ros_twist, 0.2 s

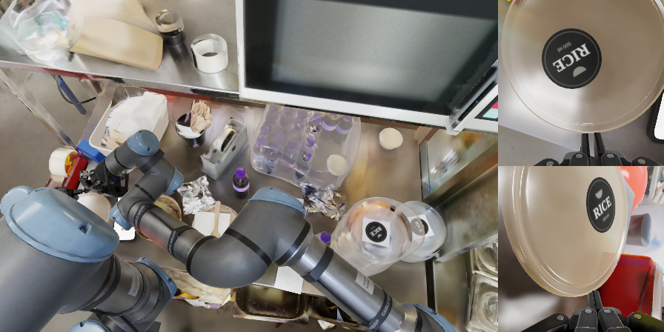R 411 570 38, -30 71 -64, -23 60 77, 0. L 255 513 39, 0 -4 -100, 37 -93 3, 8. Camera 77 -6 1040, 45 8 -89, 17 -99 0

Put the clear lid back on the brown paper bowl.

right_twist: {linear: {x: 0.002, y: -0.031, z: 0.051}, angular: {x: 0.00, y: 0.00, z: 0.00}}
right_gripper: {position: 0.000}
left_twist: {linear: {x: 0.002, y: -0.027, z: 0.050}, angular: {x: 0.00, y: 0.00, z: -0.02}}
left_gripper: {position: 0.008}
